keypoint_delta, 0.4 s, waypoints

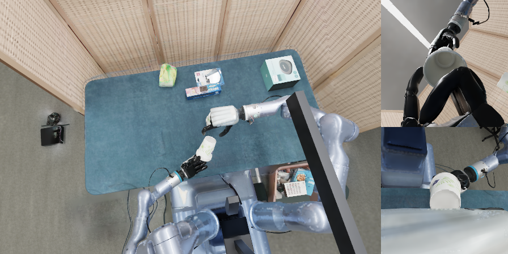R 89 807 209, -30 71 -64, -91 -40 -2, 70, tips -23 83 130, -34 139 143, -36 73 93, -45 82 72, -60 80 61. L 53 884 135, 30 -70 65, 52 69 51, 72, tips 33 78 131, 46 140 137, 41 79 82, 52 86 67, 65 83 53. Camera 1113, -1 96 28, 100 1 0

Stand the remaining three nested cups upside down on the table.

R488525472492496500507501501t500501499i500498500 L500500500498496498503503503t500500500i500500500
